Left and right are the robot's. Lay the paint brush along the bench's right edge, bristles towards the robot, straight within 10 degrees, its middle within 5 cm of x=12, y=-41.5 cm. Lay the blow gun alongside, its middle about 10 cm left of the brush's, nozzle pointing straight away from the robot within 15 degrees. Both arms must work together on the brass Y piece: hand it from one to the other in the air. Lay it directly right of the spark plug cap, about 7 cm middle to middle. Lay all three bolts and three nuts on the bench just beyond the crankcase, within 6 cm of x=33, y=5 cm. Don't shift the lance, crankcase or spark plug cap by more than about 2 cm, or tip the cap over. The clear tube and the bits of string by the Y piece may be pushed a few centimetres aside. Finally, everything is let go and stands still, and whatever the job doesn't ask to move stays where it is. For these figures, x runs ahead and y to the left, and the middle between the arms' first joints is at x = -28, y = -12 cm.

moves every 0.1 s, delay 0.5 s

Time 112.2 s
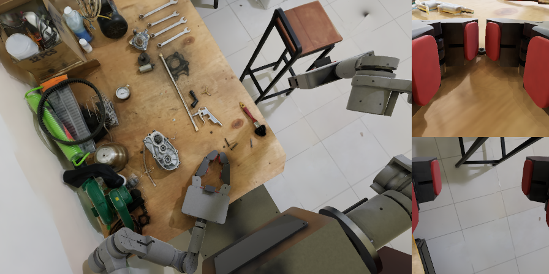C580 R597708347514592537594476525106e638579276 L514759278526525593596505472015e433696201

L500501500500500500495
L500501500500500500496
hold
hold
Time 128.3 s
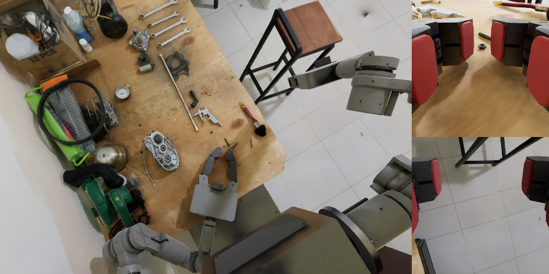C580 R597708347514592537594476525106e638579276 L519757281521525594597505477028e444695204

L500502500e494505495
L500503499e492506493
L500503499499500499507
L500503500500500500508
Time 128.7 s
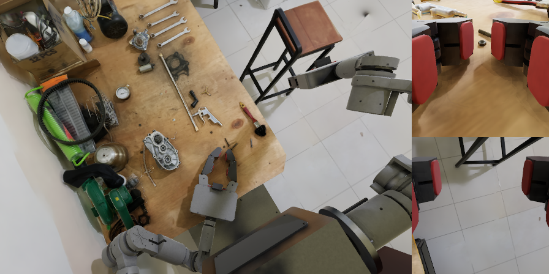C580 R597708347514592537594476525106e638579276 L519758281522525594597505476029e442697202

L501503500
L500502500
L500503500499500500505e495504495
L500504500e494504495
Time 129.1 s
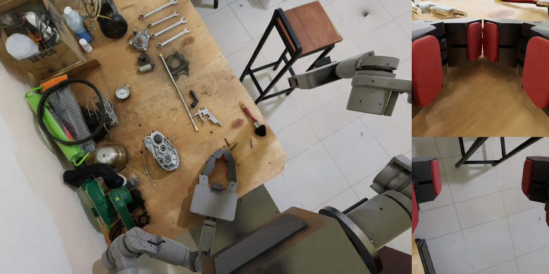C580 R597708347514592537594476525106e638579276 L519759280521525594597505477028e441698201

L500503499
L500504499
L500504500
L500504500
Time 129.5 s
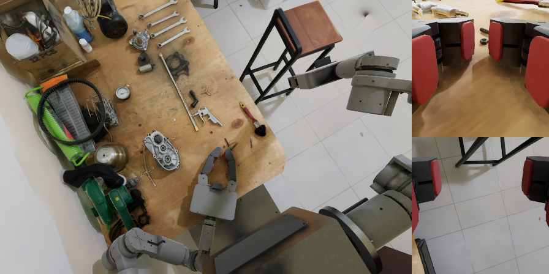C580 R597708347514592537594476525106e638579276 L520759281521525594597505477025e441699200

L500500500
L500500500500500500508
L501494500
L501498500
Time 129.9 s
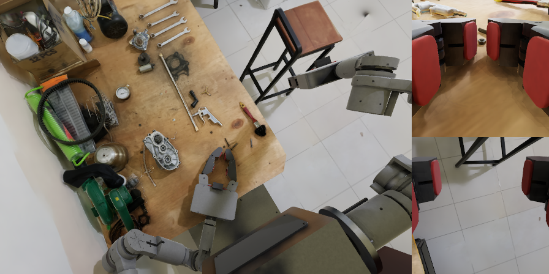C580 R597708347514592537594476525106e638579276 L520759281521525595597505477023e440700199

L500500500500500500505
L500500500500500500509
L500500500500500500510
hold
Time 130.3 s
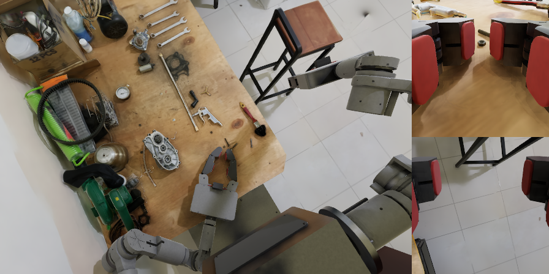C580 R597708347514592537594476525106e638579276 L520758281521524595597505477022e440700199

hold
hold
L500500500500500500509
L500500500500500500511
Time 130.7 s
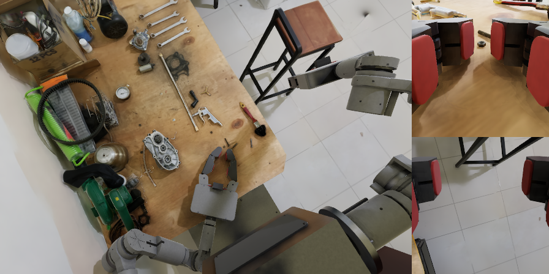C580 R597708347514592537594476525106e638579276 L520758281522524595597505477028e440700199

hold
hold
hold
L500500500500500500509
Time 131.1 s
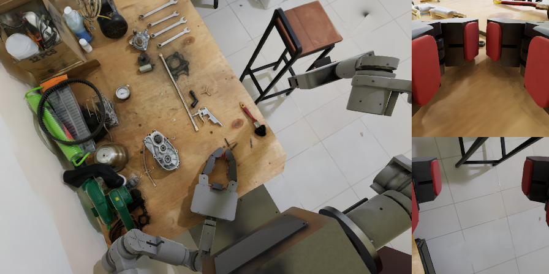C580 R597708347514592537594476525106e638579276 L520758281522524595597505477029e440700199

L500500500500500500512
hold
hold
hold
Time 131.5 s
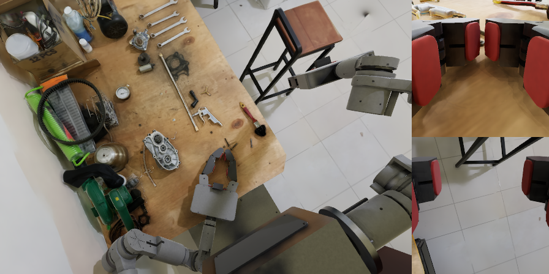C580 R597708347514592537594476525106e638579276 L520758281522524595597505476015e440700199

L500500500500500500510
L500500500500500500510
hold
hold
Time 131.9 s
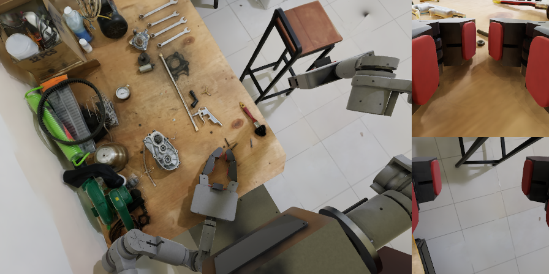C580 R597708347514592537594476525106e638579276 L520758281522524595597505476012e440700199

hold
L500500500500500500510
L500500500500500500509
hold
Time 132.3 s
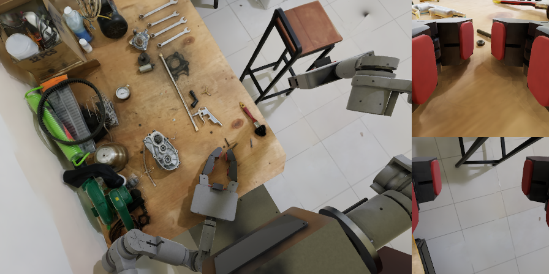C580 R597708347514592537594476525106e638579276 L520758281522524594597505476024e440700199

hold
hold
L500500500500500500509
L500500500500500500511
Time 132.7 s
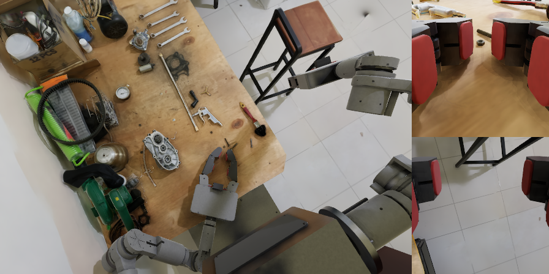C580 R597708347514592537594476525106e638579276 L520758281522524594597505476028e440700199

hold
hold
L500500500500500500505
L500500500500500500510
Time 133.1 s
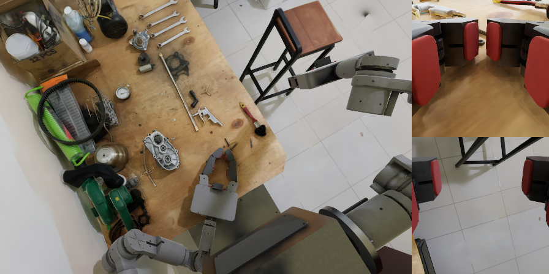C580 R597708347514592537594476525106e638579276 L520758281522524594597505476029e440700199

L500500500500500500508
hold
hold
L500500500500500500506
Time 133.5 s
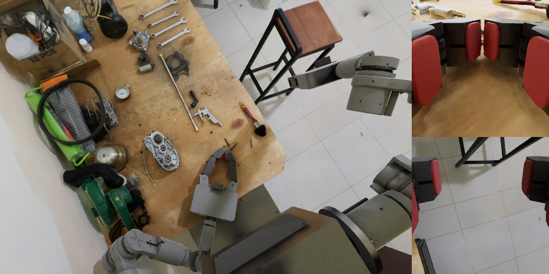C580 R597708347514592537594476525106e638579276 L520759281522524594597505476026e440700199

L500500500500500500509
L500500500500500500510
hold
hold
